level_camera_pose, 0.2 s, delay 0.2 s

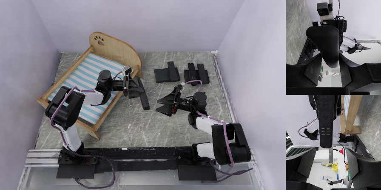R 91 756 383, -96 3 27, 1 100 -6, 76. L 2 743 449, 100 -1 -1, -1 -100 0, 41. Camera 958, 1 86 50, 100 -2 0
R523689346404503527501600494076 L501686362600499499499400500041

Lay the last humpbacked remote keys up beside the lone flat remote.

R523687347404501529501600500076 L501686362600499499499400500000
